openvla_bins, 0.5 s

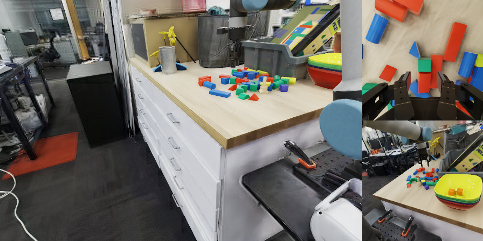R 255 -272 900, 6 88 47, 49 -44 75, 43. Camera 303, -6 -88 -47

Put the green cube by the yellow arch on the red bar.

130 163 148 128 131 130 129
